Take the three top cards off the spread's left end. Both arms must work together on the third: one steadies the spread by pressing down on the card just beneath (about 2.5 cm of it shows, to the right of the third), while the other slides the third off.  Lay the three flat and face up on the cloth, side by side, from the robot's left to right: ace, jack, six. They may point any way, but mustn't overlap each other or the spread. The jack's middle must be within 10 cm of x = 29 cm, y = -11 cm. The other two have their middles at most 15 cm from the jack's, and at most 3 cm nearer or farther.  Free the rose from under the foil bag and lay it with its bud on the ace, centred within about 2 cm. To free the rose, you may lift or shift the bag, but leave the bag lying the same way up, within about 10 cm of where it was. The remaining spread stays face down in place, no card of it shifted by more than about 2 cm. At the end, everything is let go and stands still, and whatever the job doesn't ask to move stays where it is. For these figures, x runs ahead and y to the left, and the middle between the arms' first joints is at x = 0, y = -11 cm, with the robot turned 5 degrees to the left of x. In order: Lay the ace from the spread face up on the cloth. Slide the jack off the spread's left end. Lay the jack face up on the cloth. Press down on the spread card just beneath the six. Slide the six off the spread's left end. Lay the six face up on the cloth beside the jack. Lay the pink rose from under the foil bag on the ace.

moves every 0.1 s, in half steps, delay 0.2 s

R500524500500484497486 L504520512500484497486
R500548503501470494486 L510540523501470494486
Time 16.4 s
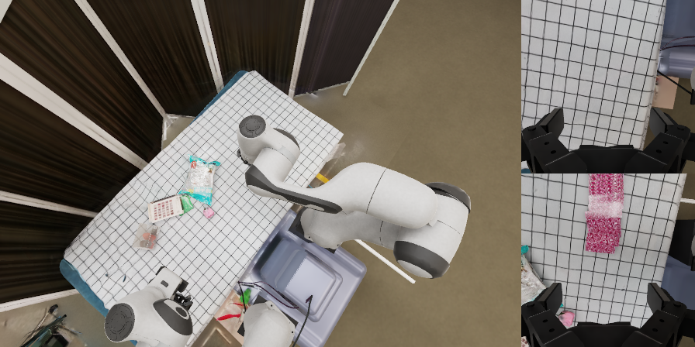C574 R495725320501600499584499447085e596642258 L431727213503600502586498448085e530642151

R496564505501466494489 L510554530500466493490
R496558508502466496500 L509552528501466494500
R499552506502466496500 L509546528501464494500
R501554504502466496500 L511548527501464494500
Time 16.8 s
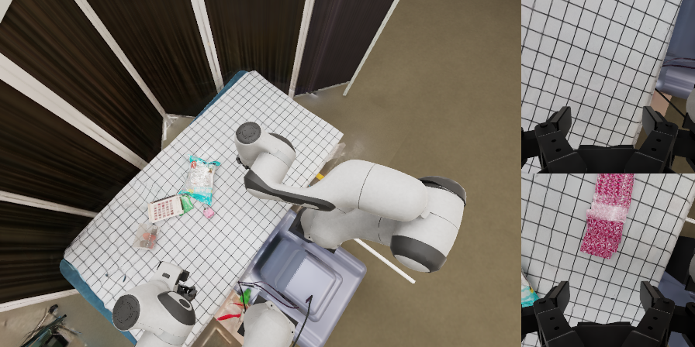C574 R495733320504600500593496462071e593640261 L433734217506600502593495464071e528640154

R499558506499466496500 L509548528501466494500
R498556507499464496500 L508548530501466494500
R496556505502464496500 L509548528501464494500
R496556505502466496500 L510550530500464493500
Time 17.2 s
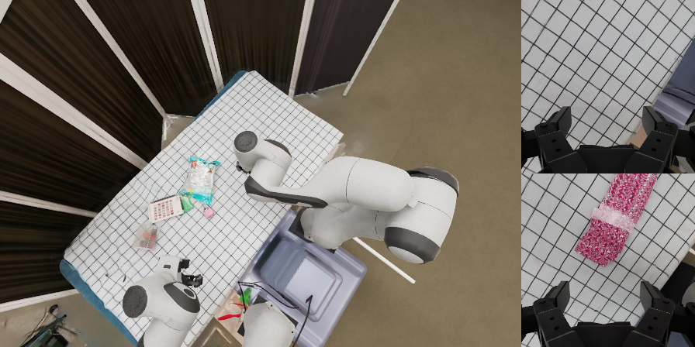C574 R496746321508600502599492491071e588637267 L435745223510599505599491493071e523638160

R498558504502466496500 L509548528501466494500
R498556507502466496500 L509548528502466493500
R498556507502466496500 L509548528502464493500
R498556504501466494500 L509550528500464493500
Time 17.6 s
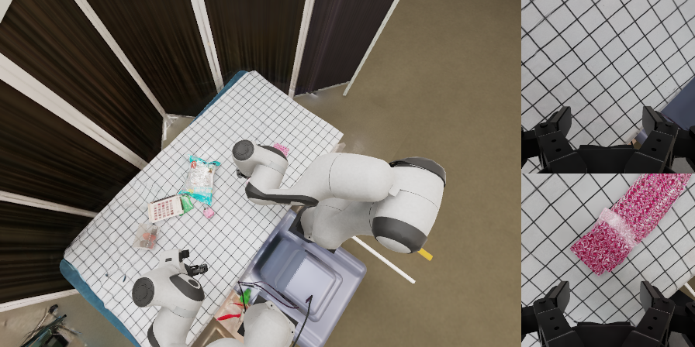C574 R495758321510599505598489517071e581635272 L437755229513599509597486520071e516635165

R498556507501466494500 L509548531501466494500
R496556505502464496500 L512548531501466494500
R498556507502464496500 L512550529501466494500
R499558506502466496500 L512550529501466494500
